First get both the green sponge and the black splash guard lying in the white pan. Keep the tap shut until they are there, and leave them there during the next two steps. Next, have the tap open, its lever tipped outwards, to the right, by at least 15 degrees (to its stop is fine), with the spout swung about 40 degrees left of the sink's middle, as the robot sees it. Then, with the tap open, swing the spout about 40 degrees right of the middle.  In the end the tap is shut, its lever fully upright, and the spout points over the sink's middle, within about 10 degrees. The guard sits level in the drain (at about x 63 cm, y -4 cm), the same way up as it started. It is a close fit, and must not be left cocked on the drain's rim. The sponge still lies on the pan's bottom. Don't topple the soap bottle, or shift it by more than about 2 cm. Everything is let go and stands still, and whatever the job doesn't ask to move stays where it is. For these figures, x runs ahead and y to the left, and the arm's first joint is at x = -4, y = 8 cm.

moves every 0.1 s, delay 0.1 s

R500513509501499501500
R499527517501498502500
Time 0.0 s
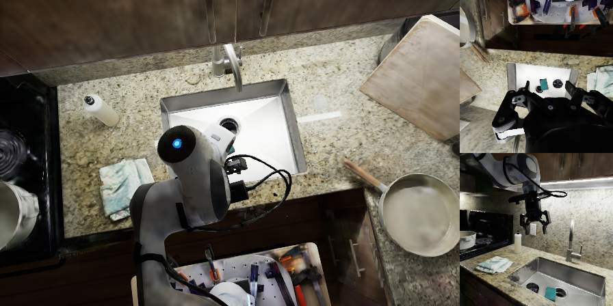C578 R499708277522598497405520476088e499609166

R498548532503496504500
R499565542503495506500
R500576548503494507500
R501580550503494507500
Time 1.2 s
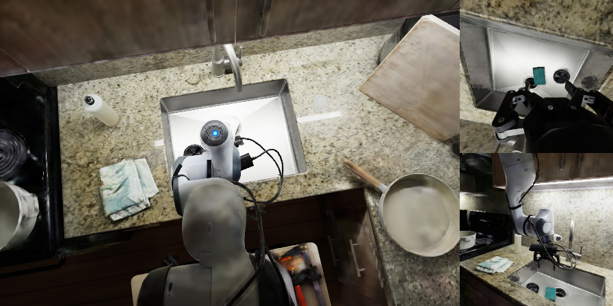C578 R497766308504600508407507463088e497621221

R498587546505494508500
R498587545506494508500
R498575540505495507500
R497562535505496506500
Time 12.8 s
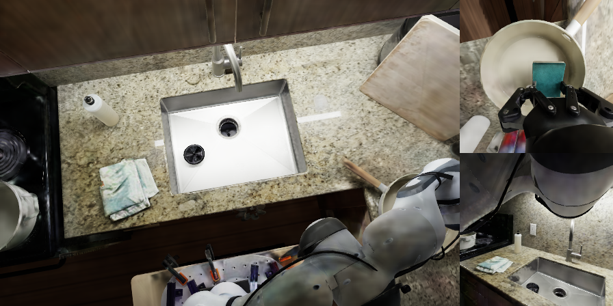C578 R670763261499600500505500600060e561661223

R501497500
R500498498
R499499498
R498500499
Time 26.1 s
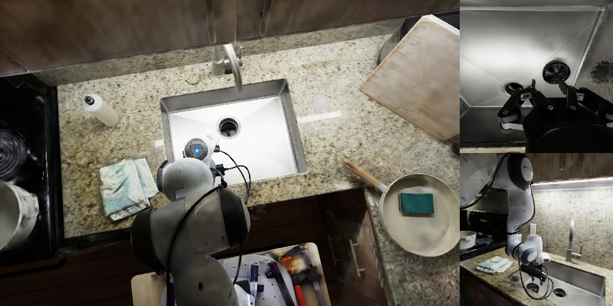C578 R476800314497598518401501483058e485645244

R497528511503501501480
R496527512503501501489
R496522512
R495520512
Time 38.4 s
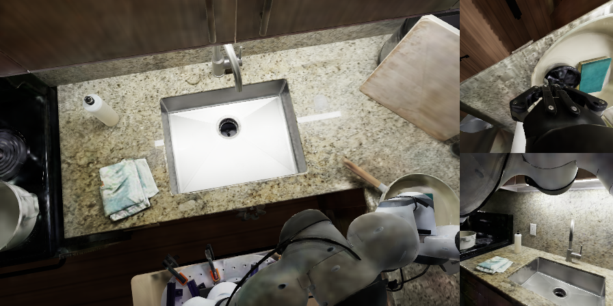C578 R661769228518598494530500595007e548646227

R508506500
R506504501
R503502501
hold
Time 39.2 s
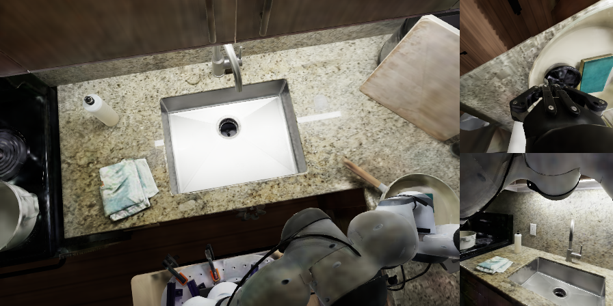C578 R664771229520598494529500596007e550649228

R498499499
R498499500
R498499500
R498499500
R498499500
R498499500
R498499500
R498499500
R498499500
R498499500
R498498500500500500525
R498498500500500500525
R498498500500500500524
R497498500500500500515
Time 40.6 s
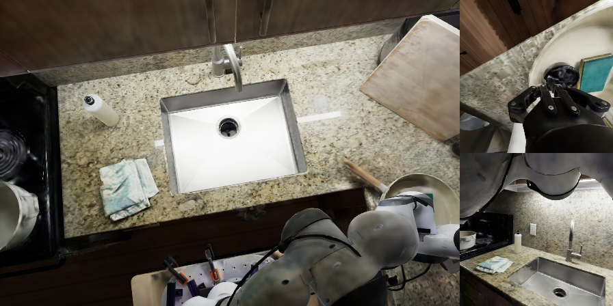C578 R664771229520598494529500596020e550649228

R497500499500500501507
R497500499
R498501499
hold
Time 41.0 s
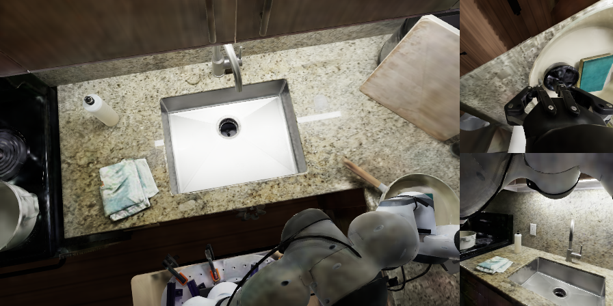C578 R663771229520598494529500596032e549648227

hold
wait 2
R499483502500500500514
R498466503500500500514
R486449515499494500512
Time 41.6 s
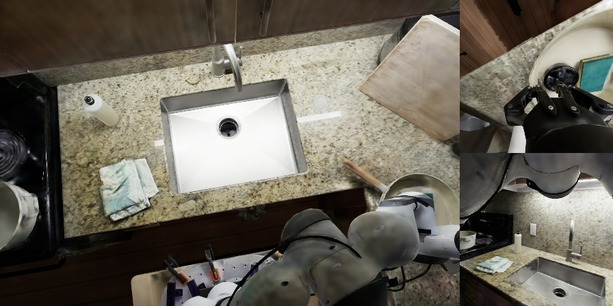C578 R663769229520598494529500596038e548647227

R474439525499488500500
R455449542499481501500
R441463553499475501500
R434476558498472501500
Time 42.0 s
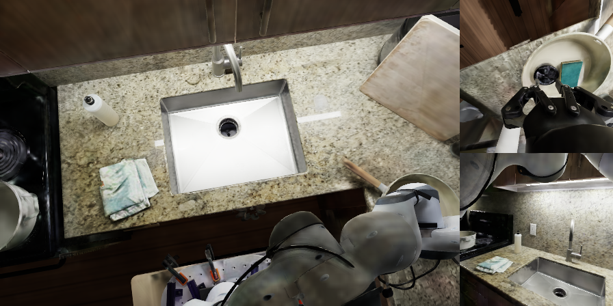C578 R657754239520598498516499599046e540638225

R433483559498470501500
R436485559498470499500
R440485559499470498500
R442484559500470498500
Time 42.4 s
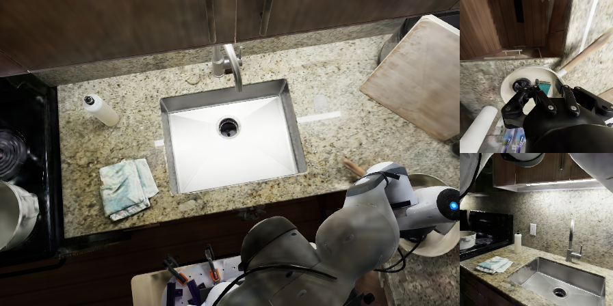C578 R634749262517599503481500598046e528628223

R444483559500470498500
R446483559500470498500
R447484559500470497500
R447486560500470498500
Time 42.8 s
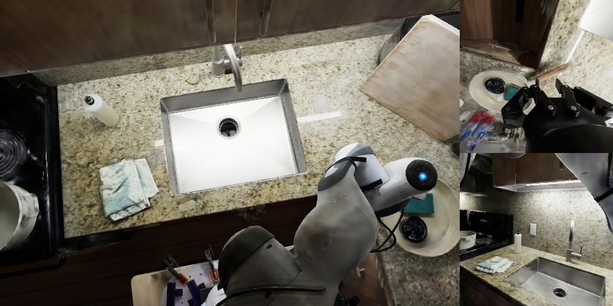C578 R617745280514599508455500589046e521623220

R446488560500470498500
R447490560499471498500
R447491561499471498500
R449493562504471497500
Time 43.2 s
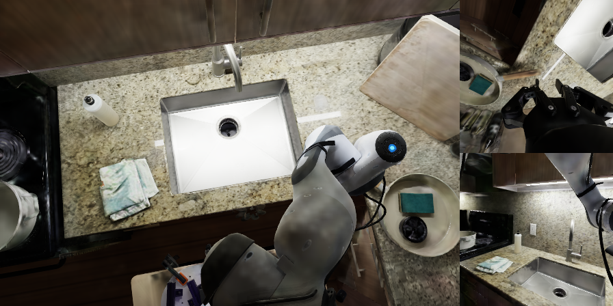C578 R594742302510599514426498567046e516621219

R452494564510472496500
R454496565515473495500
R454499565518474496500
R454502563519474496500
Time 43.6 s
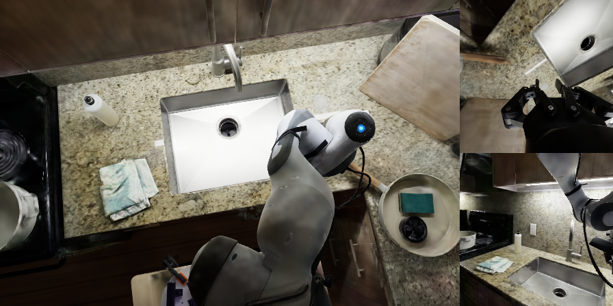C578 R575739323506596528409494540046e513621220

R454505562519474496500
R455508563519475495500
R456512565519475495500
R457513569519475496500
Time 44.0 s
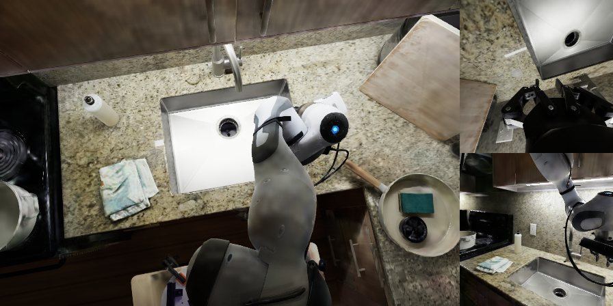C578 R558738338498589545401491513046e513623222

R458514572520475496500
R460515576520476497500
R461515578520476498500
R468515575522481503500
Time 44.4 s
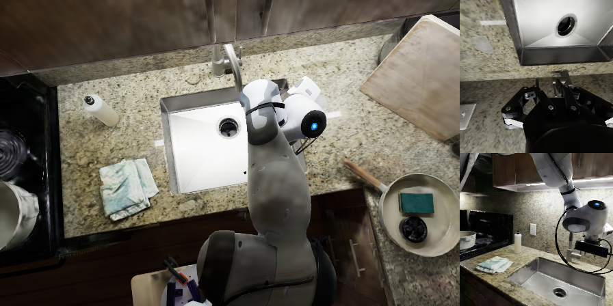C578 R536739358483578560403496477046e520629228

R475514571523485508500
R485513564525490515500
R492512559525493520500
R495511557525495525500
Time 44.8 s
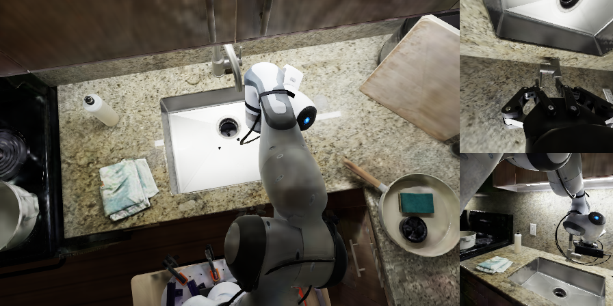C578 R523739372466564569409496459046e529639234

R496510556526495527500
R500510550522497524500
R504511544518499520500
R510512532512502514500
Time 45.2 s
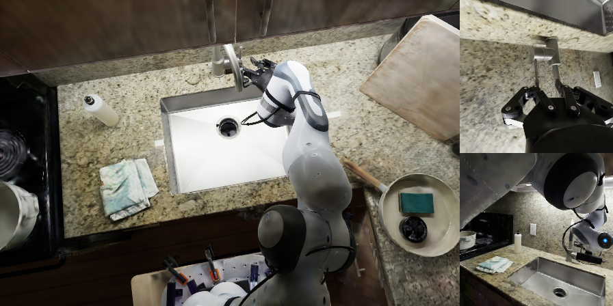C578 R516739385445535576417487446046e542655238

R513510523507504509500
R516509516503505506500
R517508511501505505500
R517509508500505504500
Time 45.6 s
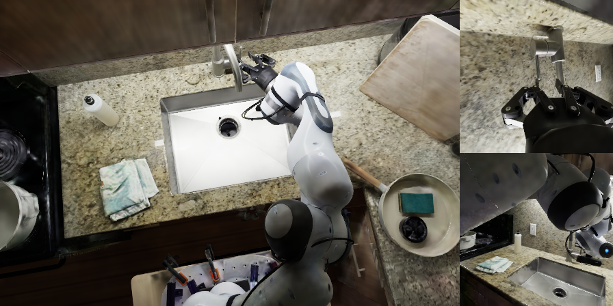C578 R515739388444528578418486445046e545663240

R516511506500505504500
R514512505500504503500
R510511503500502502500
R506507502
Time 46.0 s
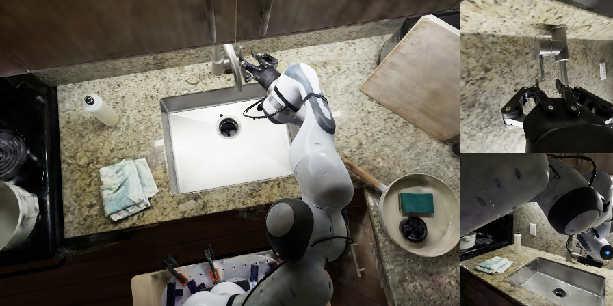C578 R518741390445526580416484448046e545665241

R502502501
R499498500
R498497499
R497497499
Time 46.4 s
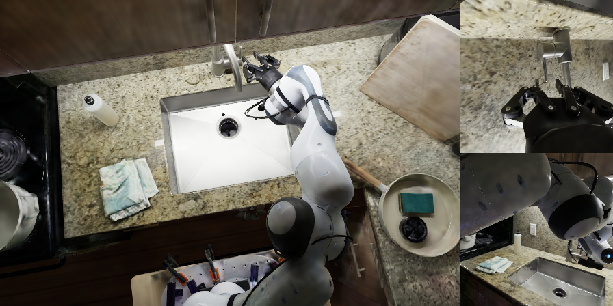C578 R520742391446525580416483449046e546667241

R497498498
R497499498
R498499498
R499500498
R499500498
R499500498
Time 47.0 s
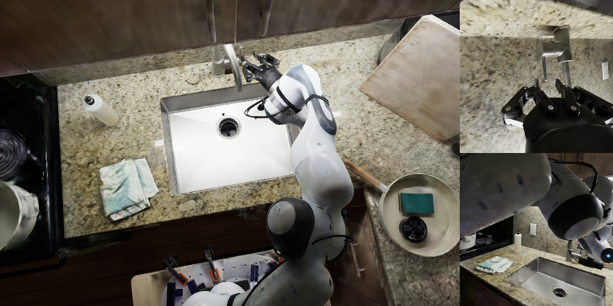C578 R519742391446525580416483448046e546667241

R499501498
R500501497
R500502497
R500503497
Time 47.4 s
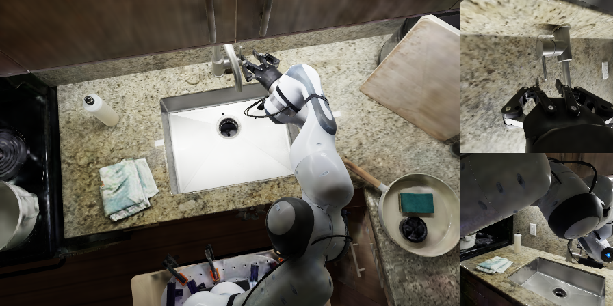C578 R519741391446525580416484448046e546667241

R500503497
R500502498
hold
hold
hold
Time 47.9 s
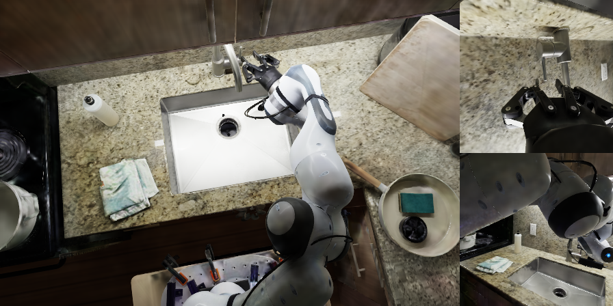C578 R519742390446526580416484448046e546666241

hold
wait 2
R495502506
R491505512
R485507521
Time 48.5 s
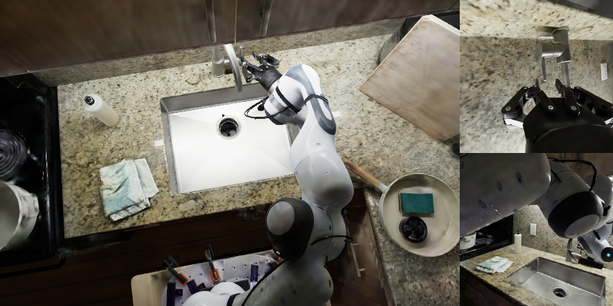C578 R518742390445526579416483448046e545666242

R483509530
R486510534
R491513536501503501500
R507514531501504501500
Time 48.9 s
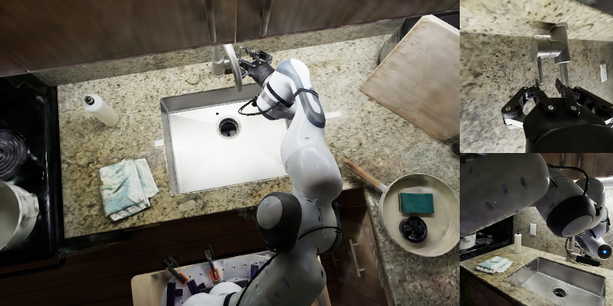C578 R511742396443528578418483446046e540669245

R523514526501504501500
R533514521501504501500
R536514518502503502500
R532517515503502503500
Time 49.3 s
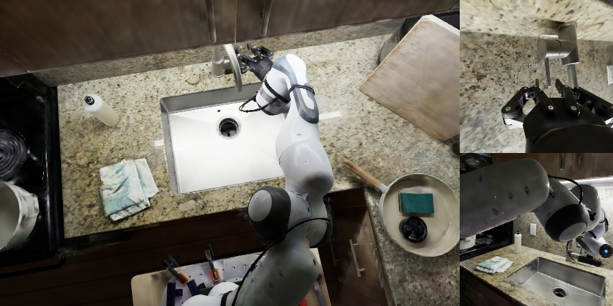C578 R517744400445529578416484448046e538673248

R527520513503502503500
R528523513502503502500
R530526513502503501500
R527524513502503501500
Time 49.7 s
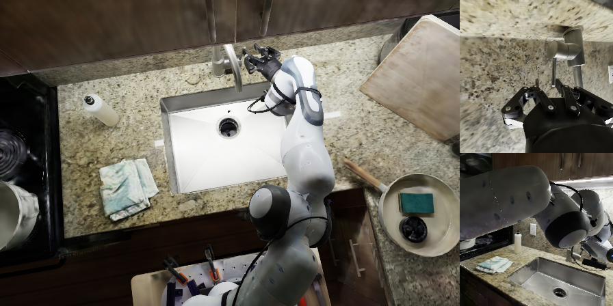C578 R522748400444528578417483446046e538677249

R525522513502503501500
R520518512502504501500
R516514511502504501500
R516514511502505500500
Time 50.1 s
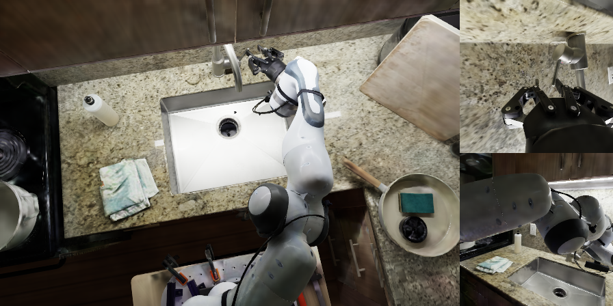C578 R524750401443527577418482445046e538681249

R517514510501505500500
R517514509501505500500
R517514509501505500500
R517514509501505500500
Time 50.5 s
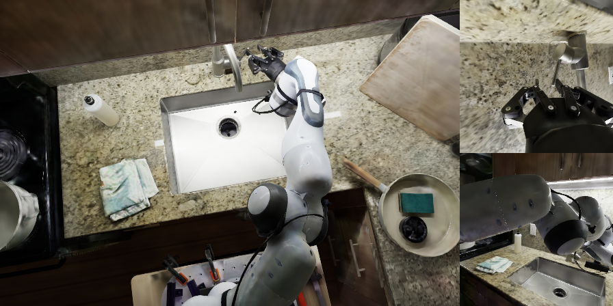C578 R524750402443527577418482445046e538680249

R517514509502505500500
R513509503502505500500
R508504498502505500500
R512497483502505500500
R516490469502504500500
R525482448499504498500
R530476433497503496500
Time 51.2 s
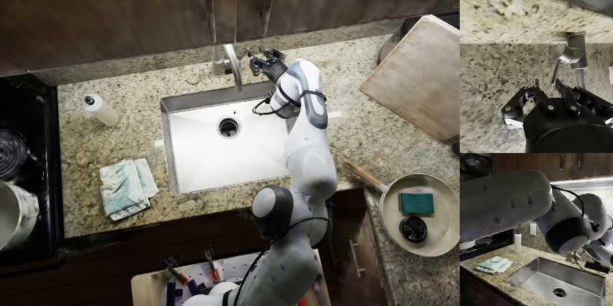C578 R528748397445527579417482448046e542674245

R529471418492504492500
R524468408489504489500
R518468402486504486500
R513468399484504484500
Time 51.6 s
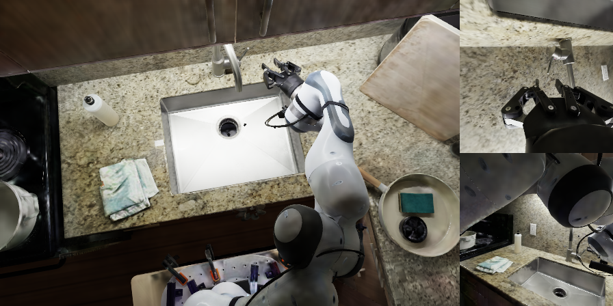C578 R538740380449535579414483452046e548657234

R512468398483504484500
R511467399482505485500
R494467405481505484500
R476469410479505482500
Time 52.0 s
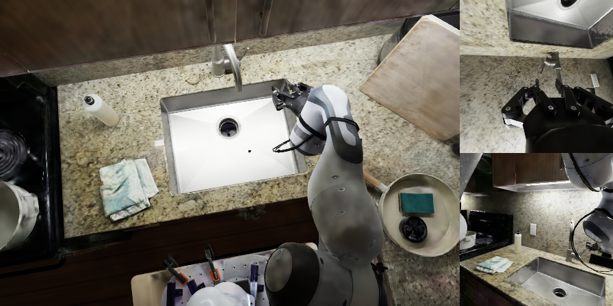C578 R545729351460555573410489458046e537630216

R445476433479505481500
R422481453480505481500
R419487486485503484500
R426491511490502488500
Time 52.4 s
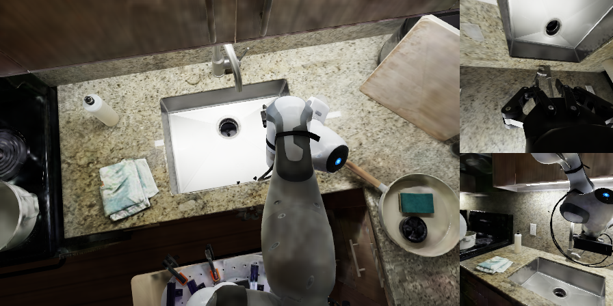C578 R532724336472573562407494464046e518616207

R450495525496500493500
R471500532
R488504527
R494505524
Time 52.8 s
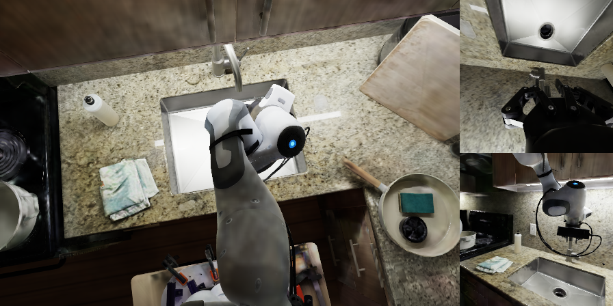C578 R517721338481581556406501466046e508614206

R494504522502499502500
R492503521503498502500
R490501520503498502500
R490502516502498502500
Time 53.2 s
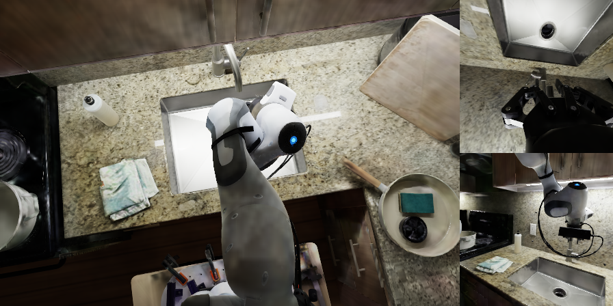C578 R518721340480580556406501467046e510614207

R492503511
R496503506
R498502502
hold
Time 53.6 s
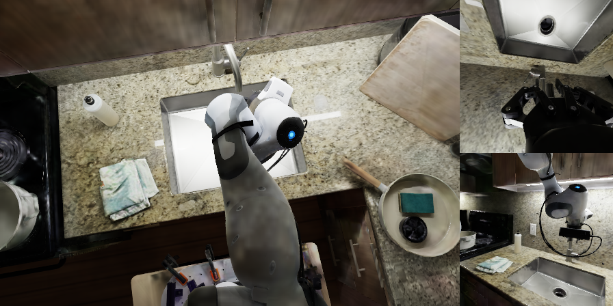C578 R516722344478579557406499465046e512616210

R500499498
R501499497
R501499497
R502499497
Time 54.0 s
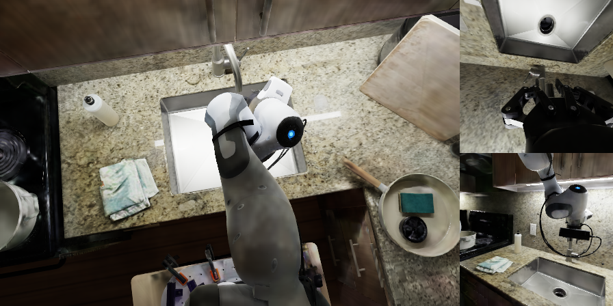C578 R515722344478579557406499465046e513616211

R502499497
R502499497
R501499497
R500499497
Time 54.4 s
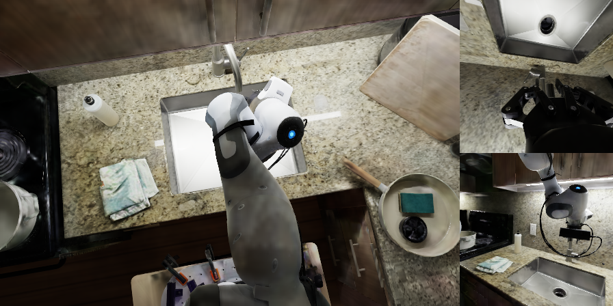C578 R516722344478579557406500465046e513616211

R499499497
R499499497
R495500497500501499500
R491500497500502500500
R485501501500503500500
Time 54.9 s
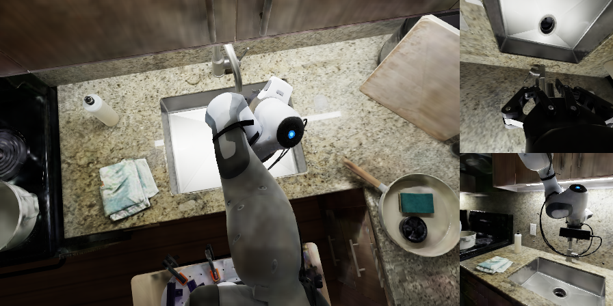C578 R515722344478579558406500465046e512616211

R480501507500505500500
R480501516500505500500
R482502523499504500500
R485504524499504501500
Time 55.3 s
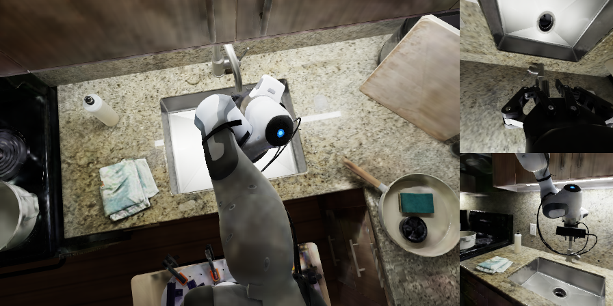C578 R509721346481579558406502466046e511616211

R487505525500505502500
R480506518500507502500
R471507511500509502500
R460506506500511502500
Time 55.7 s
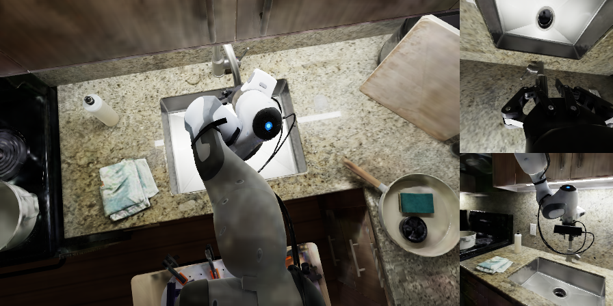C578 R505720350484579559404502471046e508617214

R452506501500513502500
R448506500500514502500
R448505499500514502500
R452503500499514501500
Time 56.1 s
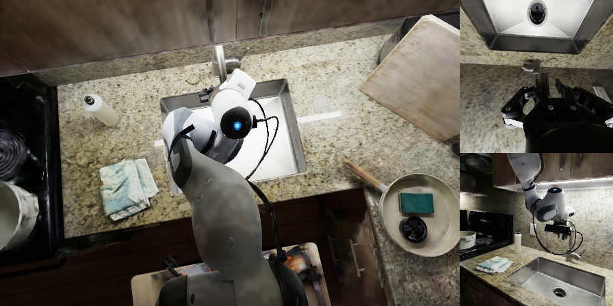C578 R493722351489579560402501480046e502618216

R466502500500511501500
R467501503500511501500
R466501509500512501500
R460502514500513501500
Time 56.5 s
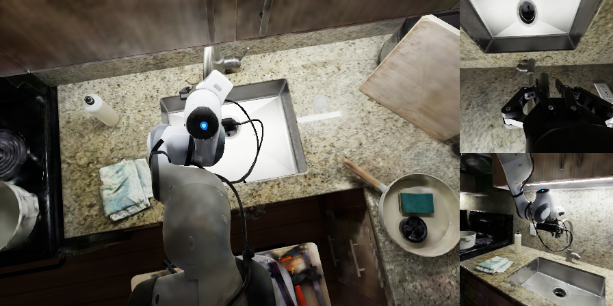C578 R481721352496579561400501492046e491618216

R461504517500511500500
R465505520500510499500
R478506517500507499500
R489506514499505498500
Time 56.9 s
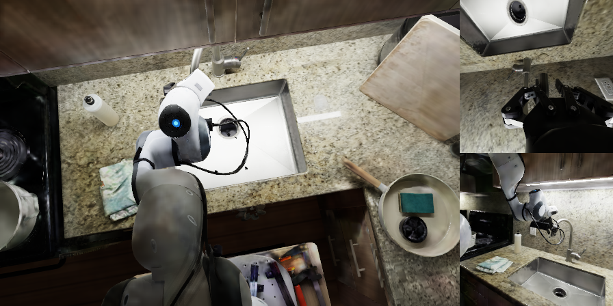C578 R470721354500579562400499501046e482620216

R496506511499503498500
R499505509499502498500
R499504508
R499503507
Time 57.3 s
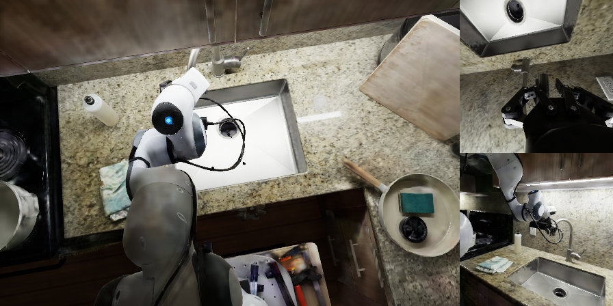C578 R470721355501579562400499503046e480621217

R499503506
R498502505
R498502503
R498501501
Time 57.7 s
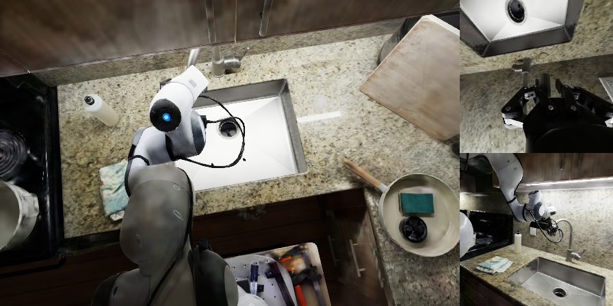C578 R470722357502579561400500504046e478622218

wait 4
R503499497
R506499496500498500500
R517499490500495500500
R528499485500492500500
